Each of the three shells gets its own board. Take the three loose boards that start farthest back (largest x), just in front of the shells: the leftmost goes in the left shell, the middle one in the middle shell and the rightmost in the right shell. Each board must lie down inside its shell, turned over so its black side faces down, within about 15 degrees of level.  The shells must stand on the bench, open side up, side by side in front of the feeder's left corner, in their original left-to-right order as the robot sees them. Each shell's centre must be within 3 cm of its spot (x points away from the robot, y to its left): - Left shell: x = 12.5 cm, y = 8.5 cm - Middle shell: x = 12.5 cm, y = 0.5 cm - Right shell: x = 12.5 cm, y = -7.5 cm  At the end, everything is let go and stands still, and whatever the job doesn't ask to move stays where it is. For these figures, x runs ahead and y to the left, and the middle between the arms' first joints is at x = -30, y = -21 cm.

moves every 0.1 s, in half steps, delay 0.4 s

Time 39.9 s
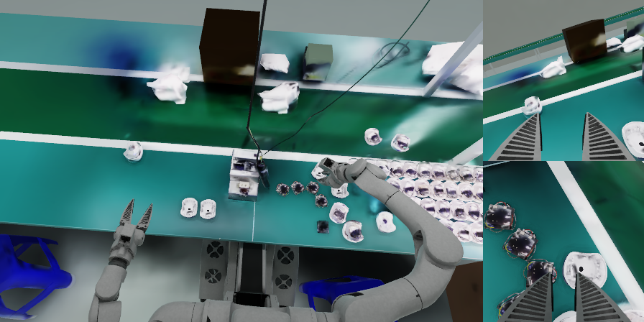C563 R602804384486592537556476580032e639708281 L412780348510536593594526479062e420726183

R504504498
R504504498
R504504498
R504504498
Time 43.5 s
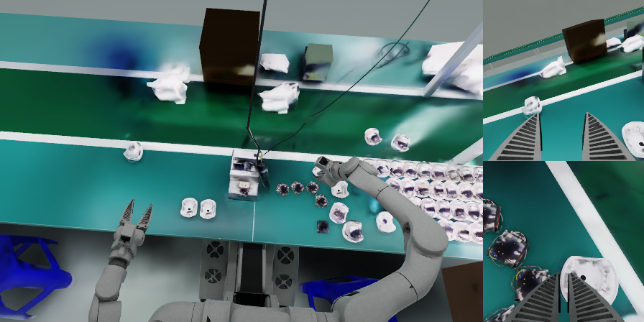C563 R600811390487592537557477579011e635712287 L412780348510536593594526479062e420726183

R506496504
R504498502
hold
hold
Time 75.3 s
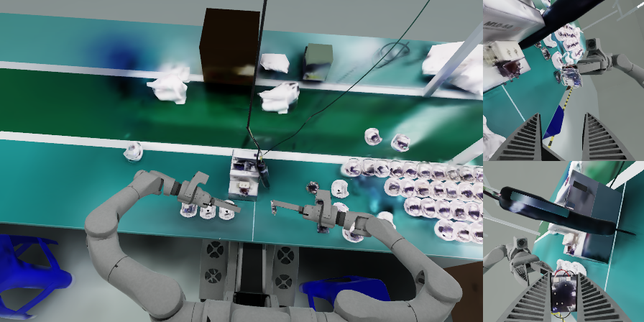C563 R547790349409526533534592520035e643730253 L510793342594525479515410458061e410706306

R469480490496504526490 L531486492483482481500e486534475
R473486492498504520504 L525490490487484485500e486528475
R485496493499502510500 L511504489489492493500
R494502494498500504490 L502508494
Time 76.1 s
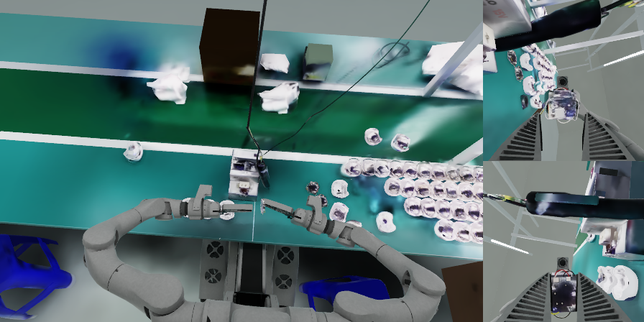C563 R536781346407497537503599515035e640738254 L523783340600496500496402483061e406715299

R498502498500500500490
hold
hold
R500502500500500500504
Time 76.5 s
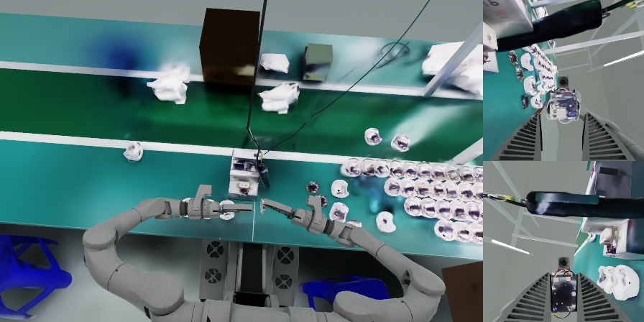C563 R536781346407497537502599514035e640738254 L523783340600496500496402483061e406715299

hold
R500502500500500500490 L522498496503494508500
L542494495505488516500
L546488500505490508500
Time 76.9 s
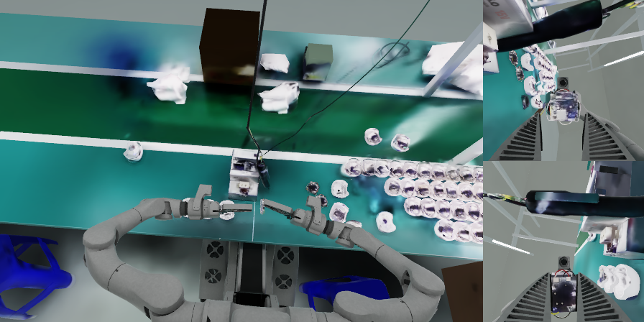C563 R536781346407496537502599514035e640738254 L523783340600496500496402483061e406715299

R500500500500500500504 L542492505
L530500504
R500500500500500500490 L520500500
L508500501
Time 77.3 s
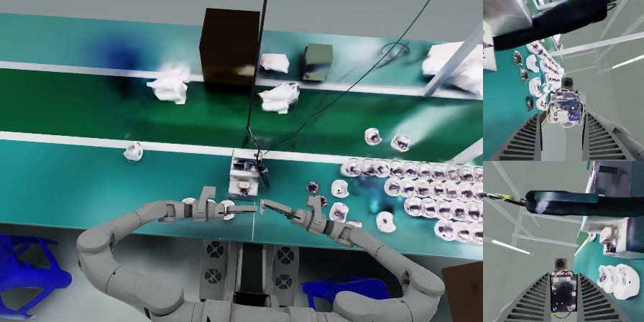C563 R536781346407496537502599514035e640738254 L529783339600502504503402481061e404713296

hold
R500500500500500500504 L502500500500500500472
L502498500500500500472
R500500500500500500490 L500500500500500500488
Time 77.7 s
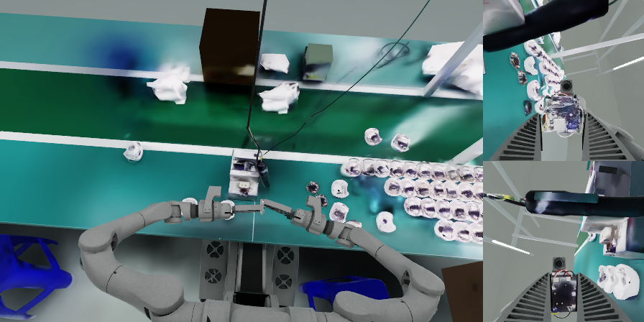C563 R536782346407496537502599514035e640738254 L534783340600502506503402481061e404714297

L500498500500500500494
L500498500500500500494
R500500500500500500504 L500498500500500500494
R500500500500500500514 L500498500500500500504
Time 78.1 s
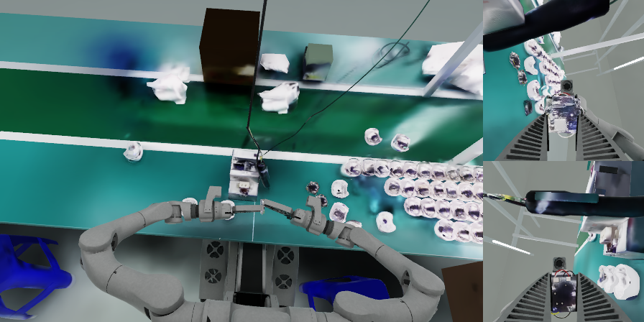C563 R536781346407496537502599514035e640738254 L534783340600502506503402481041e404714297

R500500500500500500514
R500500500500500500510
hold
hold
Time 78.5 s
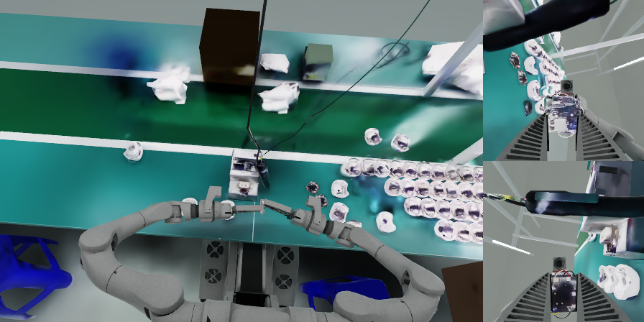C563 R536781346407496537502599514036e640738254 L534783340600502506503402481041e404714297

hold
hold
R516500499 L486502501502502504500
R530502500 L472504500504504506500
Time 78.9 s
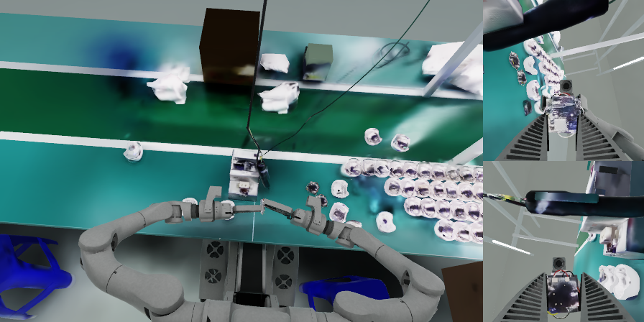C563 R536781346407496537502599514047e640738254 L534783340600502506503402481041e404713297

R544508499505494488500 L462508501511514515500
R552510500510490475500 L458510501518520523500
R557506508514490471500 L458506507522522524500
R557510510514488469500 L458510507520522525500
R555516510512488469500 L461510509520522525500
R555518512514490471500 L462512507520524525500
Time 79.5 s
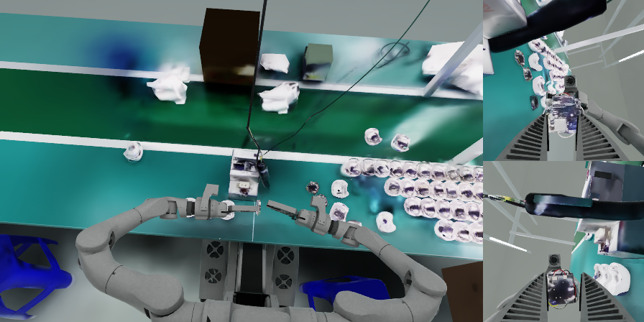C563 R542783345406500535507598516047e641737254 L529784340600510500509404475041e403710297

R553520512514488471500 L462512507520524525500
R551518514514488471500 L463512509520524525500
R550514520514488471500 L463512509522524524500
R548516520512488471500 L465514511522524526500
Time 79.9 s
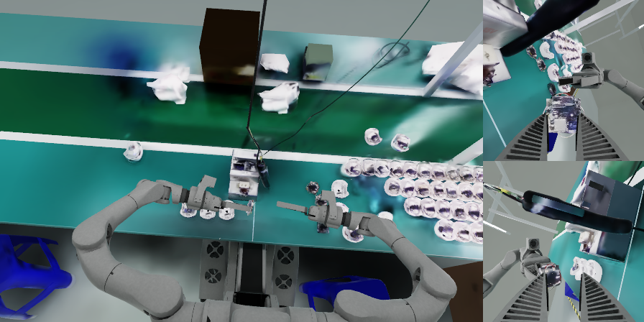C563 R552786346406518528525593526047e643731255 L520788340595528487520411460041e404704299

R546514525512488471500e496500520 L465514509520522527500
R544514527514488471500e496502520 L464512507520524525500e509484509
R539528517510488471500 L464512507520524525500e509486509
R540524521510488471500 L464522501518524525500
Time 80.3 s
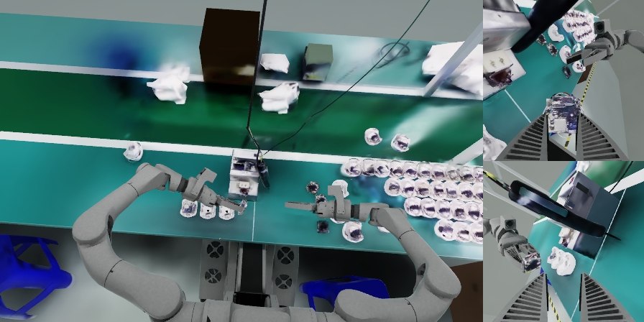C563 R562791348409535522541583537047e643729258 L511792342585547477528422444041e406698301

R539512533514488471500 L464518503518524525500
R539512535514488471500 L464514507520524525500
R539512535514488471500 L464514507520524527500
R539512537514490473500 L462514507520524527500
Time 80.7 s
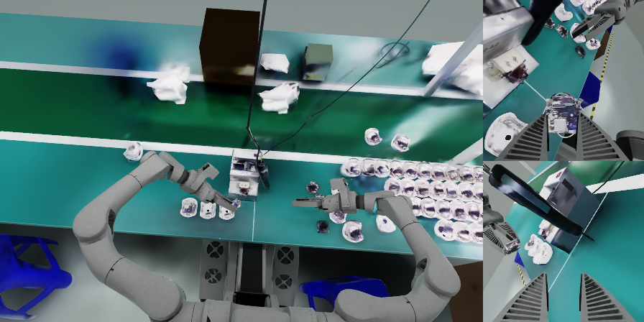C563 R571796353417553518554569548047e642729263 L502795344571565473530437429041e408694303

R537514537512488473500 L462514507520524525500
R537516535512488471500 L464514507520524525500
R535514535512488471500 L464514507520524525500
R537516535514488469500e490506523 L463514509520524525500
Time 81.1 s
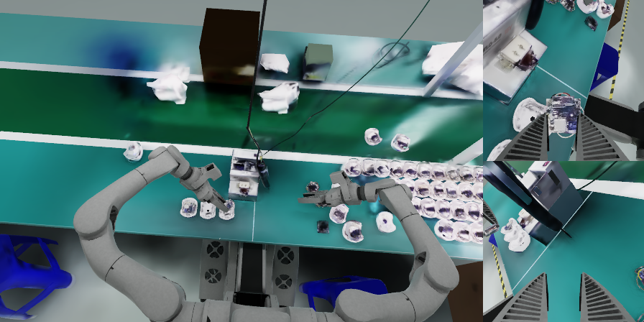C563 R579800359428567517562552558047e641727268 L494800346554580473527453416041e410690305

R535516535514488471500e488508521 L463514511520524527500
R530524528510488471500 L463514511520524527500
R530520528510490473500 L467512511520522523500
R524510528510490477500 L471508510517518519500
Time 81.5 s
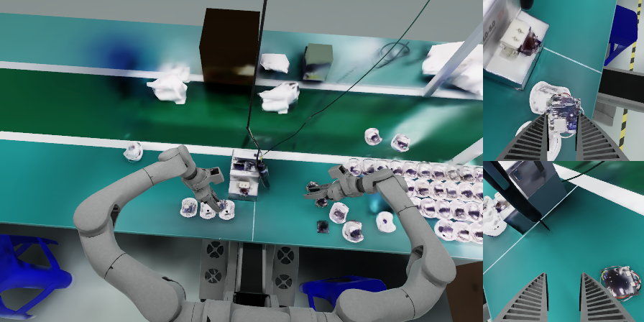C563 R587803366442579518566532568047e639726273 L485803348535591477520469407041e411686306

R522508522507492481500 L477508508513514517500
R511502515503496490500 L487504507507508510500
R509500513503498492500 L489504507507508508500
R515504511505496490500 L487504507509508509500
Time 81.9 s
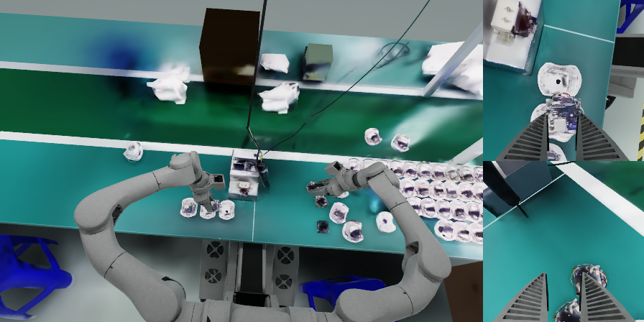C563 R593808372457588521565514575047e637727277 L477806350516598486509484402041e413683307

R513504511505496490500 L488504505507508510500
R511502511503498492500 L488504505507506508500
R509500511504498494500 L490504505504506506500
R509502509504498494500 L490504505504506506500
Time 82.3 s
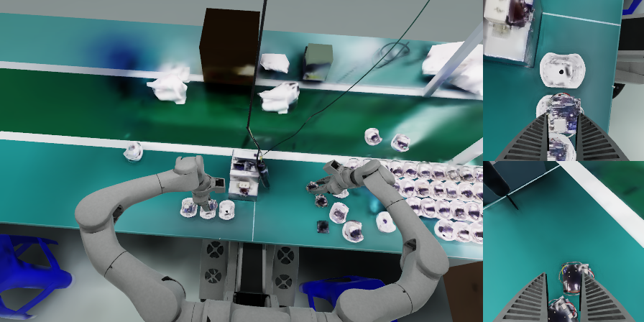C563 R596809375464590522563506577047e636727278 L474807351508599491504490401041e414681307

R509502509504498494500 L492502505504506506500
R509500509504496494500 L492502505504506506500
R507500508502498494500 L492502505504504504500
R500498504 L496502504
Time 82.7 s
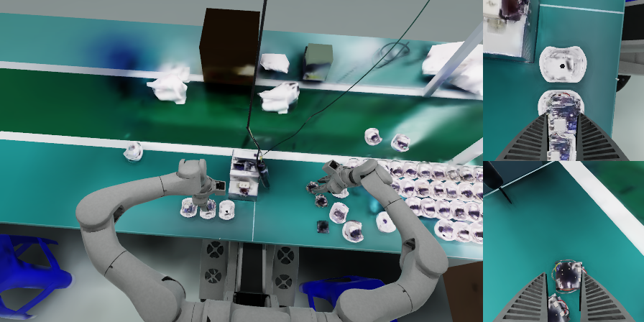C563 R597810376468592524562501578047e636727279 L472808351504600494500494400041e415681308

R500496502 L496502504e506490504
R504496502 L496502504e506490504
R504498502 L502496506
L502498504
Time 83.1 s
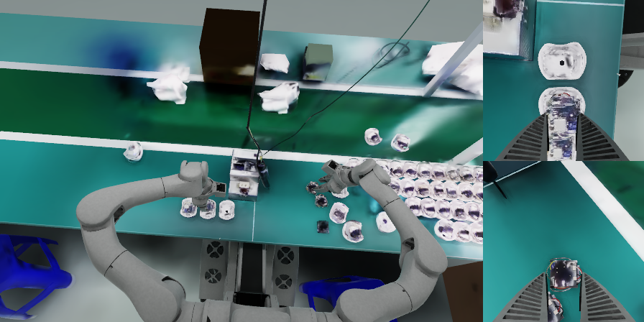C563 R599811377471592525561498579047e636727279 L471808352501600496497496400041e415680308

hold
hold
hold
hold
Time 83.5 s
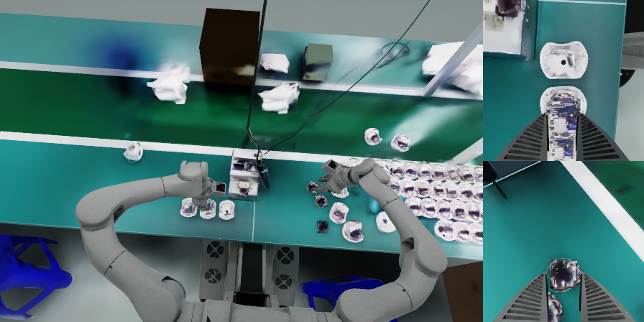C563 R599811378471592525561498579047e636727279 L471808352501600496497497400041e416679308

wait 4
R494516504500502500500 L500524500
R489532509500504500500 L498550500500498502500
R485544509500506502500 L498564496
R481544508 L499566492
R485532507 L500548494
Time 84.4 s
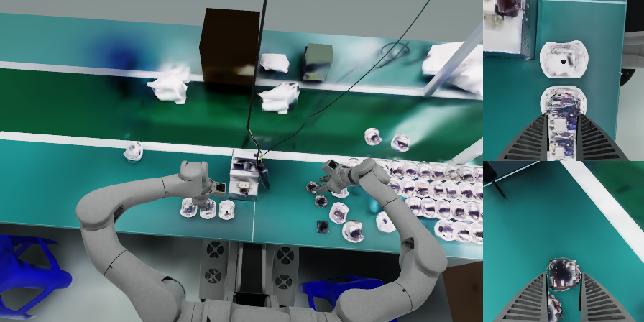C563 R599811378471592525561497579047e636727280 L470809353501600497497497400041e416680309

R485522507 L502532494
R490514505 L502518498
R494508500 L500512498
R496504500 L500508500
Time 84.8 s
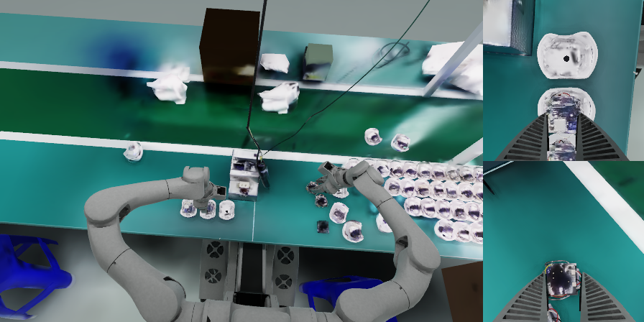C563 R597818380473593526563497578047e634730281 L470820353500600497498497400041e418685312

R496502500 L500506498
R496502500 L500506498
R496502500 L500504498
R496502500500500500478 L500504498500500500514
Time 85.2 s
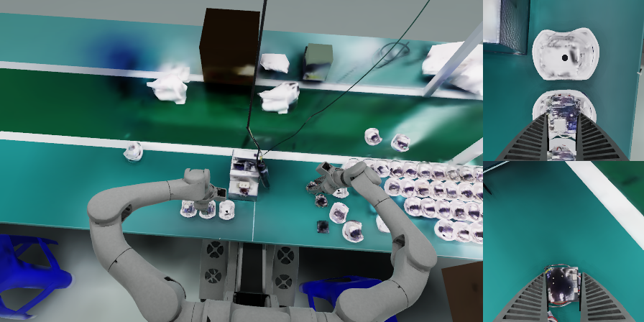C563 R596820380472592526563497578047e633732282 L470823353500600497498497400041e418687312

R498500500500500500478 L500504498500500500507
R500500500500500500490 L500504498
R500500500500500500493
R500500500500500500493
R500500500500500500493
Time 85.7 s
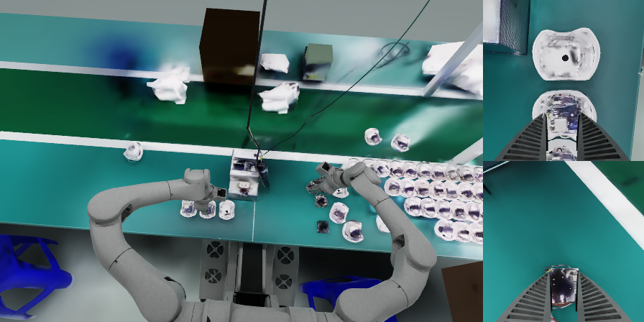C563 R595821381472592526563497578034e632732282 L470823353500600497498497400045e418687312

L500488498
L500472498
R500490500 L500454498
R500484500 L498450498
R500480500 L498454498
R502486500 L498472498
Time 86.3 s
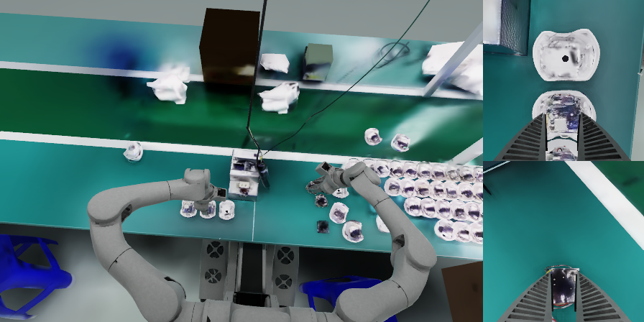C563 R595821381472592526563497578032e632732282 L470822353500600497498497400046e418687312

R502462500 L498470498500500500517e501472492
R502438500 L498462494498500500517e499466490
R502450504 L502466506502500500510
R502478506 L502486502
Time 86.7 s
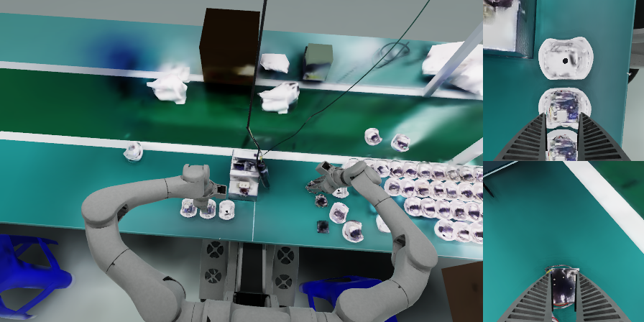C563 R595819380472592526563497578032e633731282 L471814353500600497497497400046e417682310

R500494502
R500494502
R500494502
R500494502
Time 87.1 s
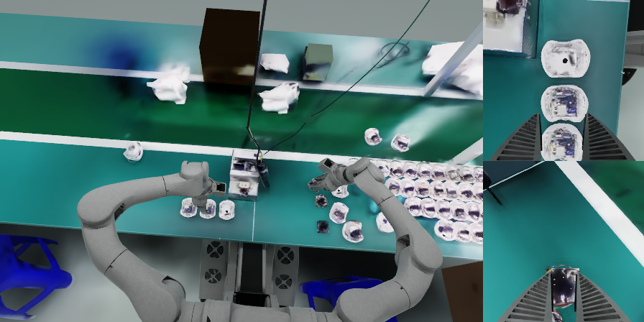C563 R595812380472592526563497578032e634728282 L470808353500600497498497400062e417678309

R500496502
hold
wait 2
R487496489497504508490 L512500497499500490500
R476494480491508517490 L522500494499500482500
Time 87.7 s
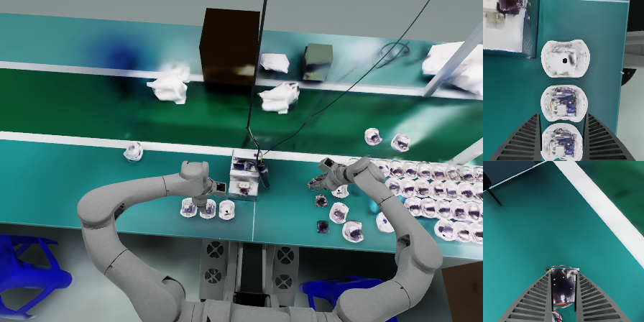C563 R595811380472592526563497578032e634728282 L470808353500600497498497400062e417678308

R467498464486514525490 L533502491500500472500
R461498459484516529504 L541500491499500466500
R460502455482516529500 L541500489499498462500
R460502455482516531490 L541498491499498462500
R460500453482518531490 L541498491499498462500
R460502453482518531490 L540496493501498464500
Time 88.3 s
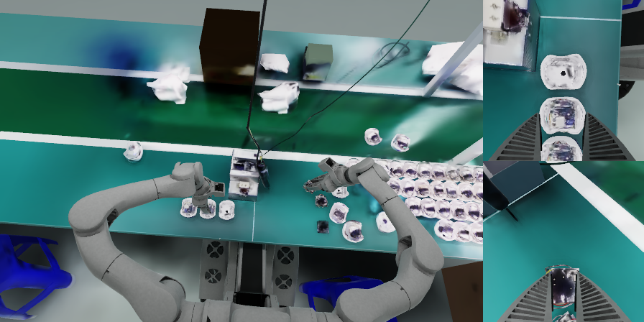C563 R588808376460589522567512573032e635729281 L476808351514599497497497400062e411680304

R460502455482516531504 L538494493501498464500
R461502457482516531500 L539494491499498464500
R459498459484516531490 L537492491499496464500
R461498459484518529490e503528462 L535490491499498464500
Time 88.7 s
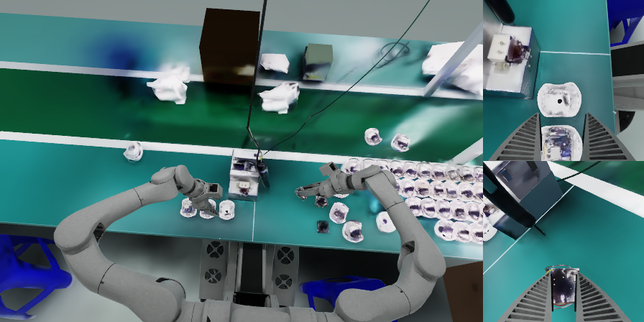C563 R579806368442580518569536563032e636731277 L486807349539592496496497400062e402686294

R459496461482518529504e501530462 L533486491499498462500
R454506445478514532500 L533484491499498464500
R454498455480514532490 L531482492499498464500
R457488467482516531490 L531480492499498464500
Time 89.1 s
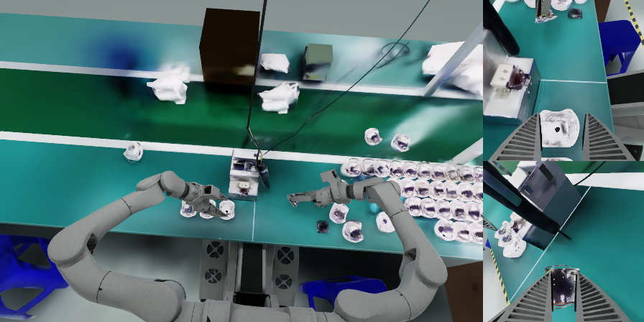C563 R570803361427566517564558550032e637734271 L496804348561579496496499400062e398691287

R458482471482518531504 L529480492499498464500
R456478473484518529500 L531480492499498464500
R456476477484516529490 L533480491499500464500
R456474479482516531490e495526464 L533482489499500464500
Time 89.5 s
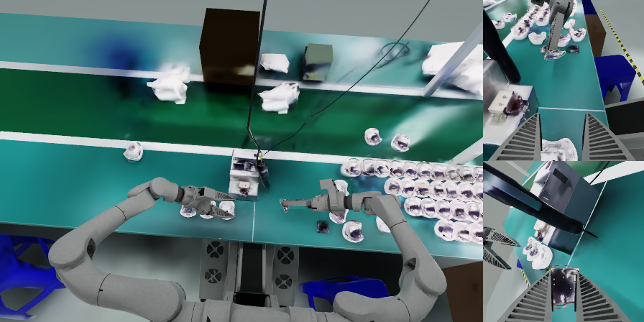C563 R560800353415549518552578535032e638738264 L505799346580560496496499400062e397696286

R456472481482516531504e493528460 L533484485499500466500
R454484471482514529500 L531486484500500468500
R470494480489508517490 L521494486498502480500
R479492490491508515490 L517496487499502482500
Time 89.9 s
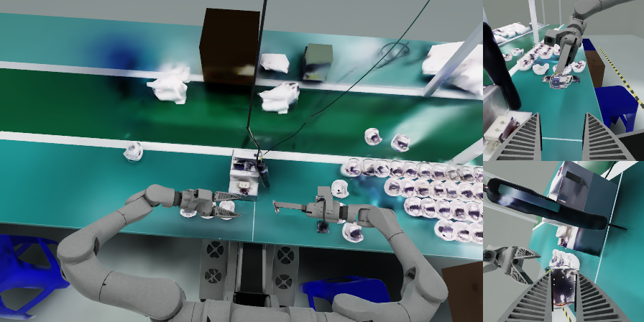C563 R551793349408530525536591520032e639741257 L512792345593538498497500400062e398702290

R479484494491510517504 L517490493499500482500
R479490492491508515500 L517494489499500484500
R483494491493506511490 L513494491501500486500
R488498495494504506490e493516483 L508498493501502490500
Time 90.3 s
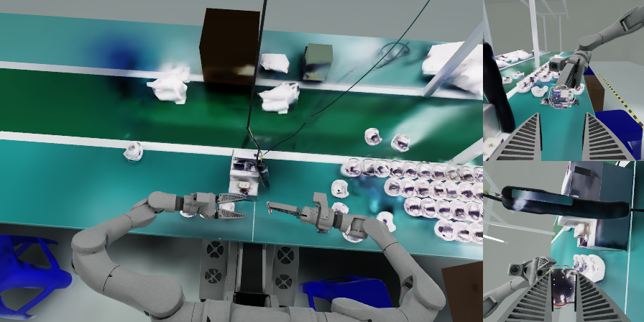C563 R543788345406516530519598509032e638744251 L518788344598519498497500400062e402710296

R490500495496504506504e491516483 L506500494499502492500
R487504489494504506500 L508498495499500492500
R489502493494504506500 L506498496500500494500
R494500496496504504490 L506498496500500494500
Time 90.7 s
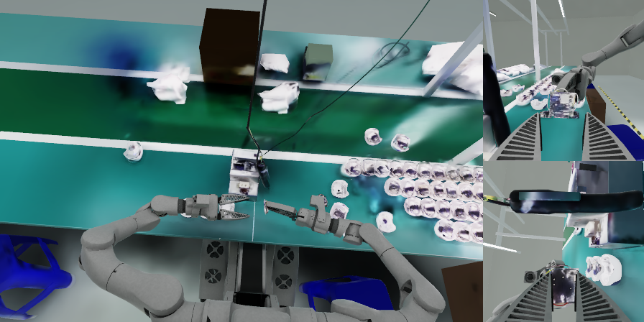C563 R539784345406508534510599504032e638745248 L521786343600509498498500400062e406716299

R494500498496504504490 L504496498
R494500498496502504504e493514489 L504498496500500494500
R494502498496502504500e491516489 L504496498502500494500
R493510492 L504502496
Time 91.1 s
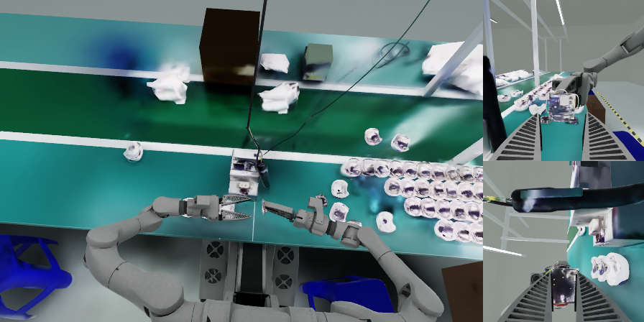C563 R537783343407505536506600501032e637747245 L522785342600504497497500400062e407719300

R498508496498502500490
hold
R502506500500502500504
R502506502
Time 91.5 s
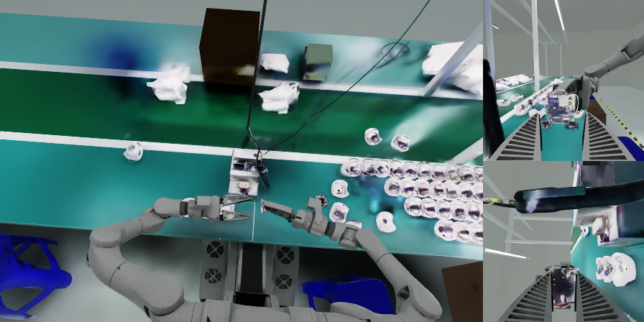C563 R536782343407502537502600500032e636749244 L523784342600500497497500400062e409721301

R502506502
R502504502500500498490
R500504500
R500502500500500500504
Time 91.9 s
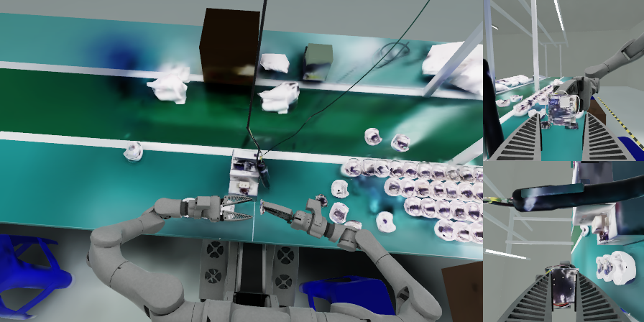C563 R536782343407502537502600499032e636749243 L524784342600500497497500400062e409721301

hold
hold
R500500500500500500490
hold
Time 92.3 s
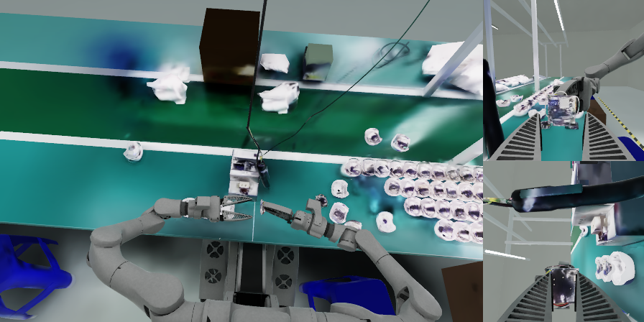C563 R536783343407502537502600499032e636749243 L524784342600500497497500400062e409721301

R500500500500500500504 L520494502502500502500
R500500500 L542490505502500504500
L552492502
R500500500500500500490 L548496500
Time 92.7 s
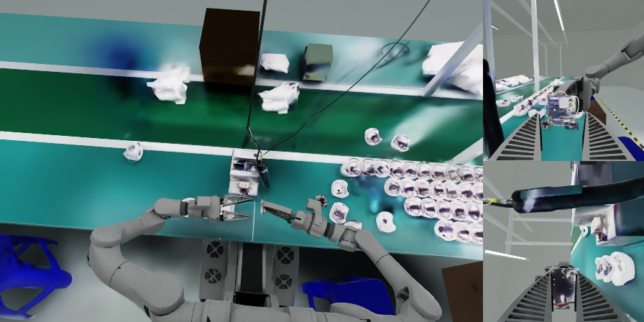C563 R536783343407502538502600499032e636749243 L524784342600500497497500400062e409721301

L534500497
R500500500500500500504 L520500496
L508500497
Re494508496 L504500498
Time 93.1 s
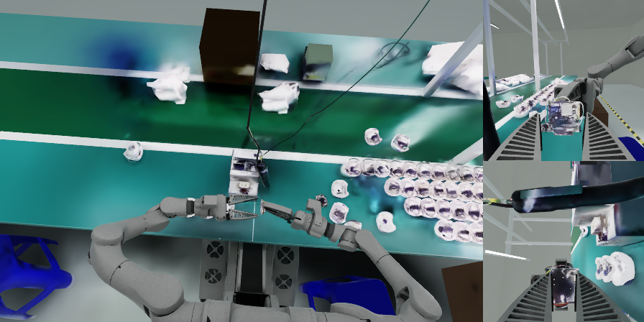C563 R536783343407502538502600499032e636749243 L531783343600501498498502400062e410720302

R500500500500500500490e494508496 L502502498500500500472
R497508492 L502502498500500500472
R500504496498498498504 L502500498500500500487
L502500498500500500494
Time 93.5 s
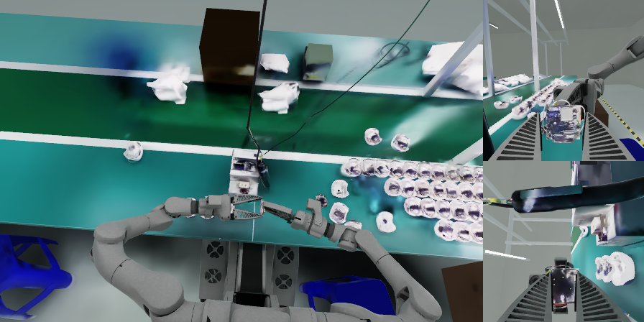C563 R536782343407502538502600499032e636749243 L534783343600501498498501400062e411720304

L500500498500500500494
R498502498500500500490 L500498500500500500494
R498500498500500500517 L500498500500500500504
R500500498500500500517
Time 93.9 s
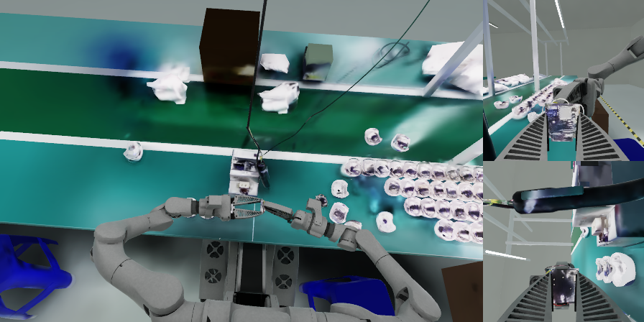C563 R536782343407502538502600499032e635750243 L534783343600501498498501400041e411720304

R500500500500500500513
R500496500
R498494500
R498494502
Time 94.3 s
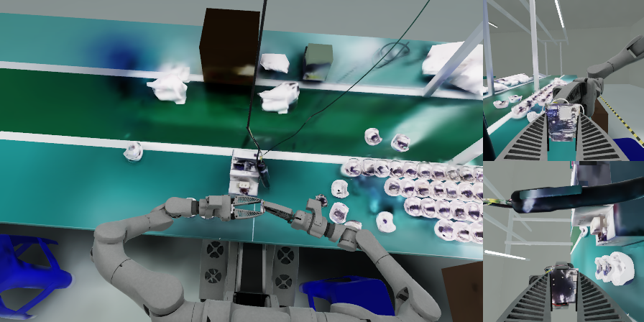C563 R536783343407503537503600499040e635750243 L534783342600501498498501400041e411720304

R498496502
R512496501 L488502501500500506500
R526498500 L478504500501500512500
R546504498 L468508504500500524500
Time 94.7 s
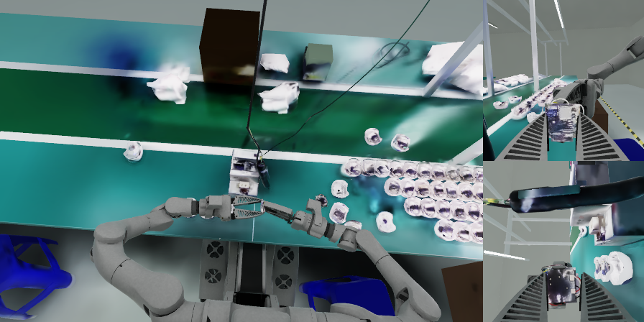C563 R536783343407503538503600498047e635750243 L534783342600501498498502400041e411720303

R556504498 L465510509501500534500
R558506494 L463508515501498538500
R557506488e505494488 L463506515501498538500
R557508484e503496484 L465508515501498538500
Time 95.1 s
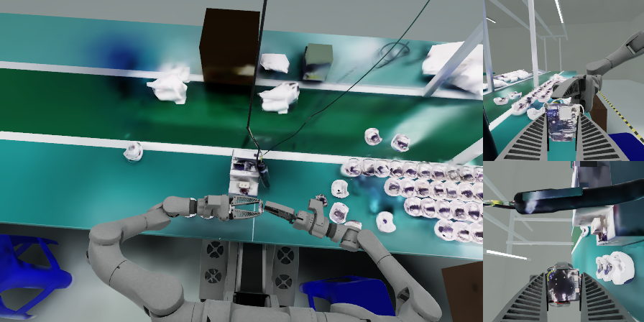C563 R539782343407502537501600499047e636749243 L532784342600508497497501400041e408716301

R552514476 L465510515501498538500
R533512485 L467514513501500538500
R516508497 L469514512501500538500
R504504500 L471514510501500538500
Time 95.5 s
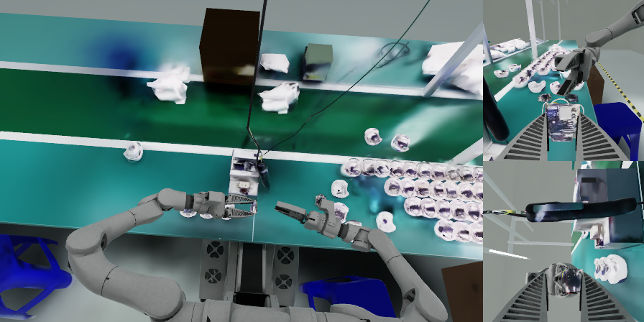C563 R550781342407502537502600500047e637746242 L525788343594533497497500400041e401703294

R504504500e492514495 L471516510501500538500
R504504500e490516495 L471518510501502538500
R498510494 L473518510501502538500
L473518510501502538500
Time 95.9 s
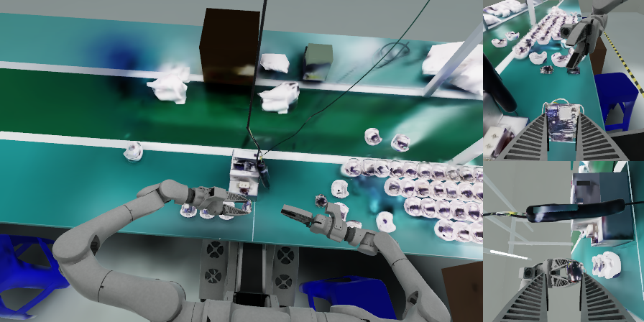C563 R555782339407502537502600499047e638745240 L517793345582558497498499400041e398695289

L475518510501502538500
L477518508499500538500
Re490516497 L474520506499500540500e551474556
Re488518495 L474520506499502540500e557478560
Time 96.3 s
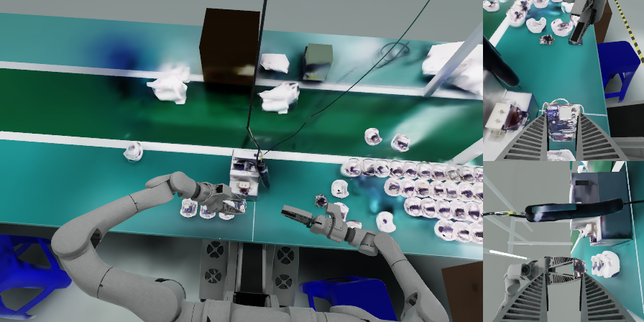C563 R555783339407503537502600499047e637747239 L510798347563577497498498400041e401688293

R500506494 L473530494497502538500
L476526500497502534500
L480518504498502530500
L486512503500500524500
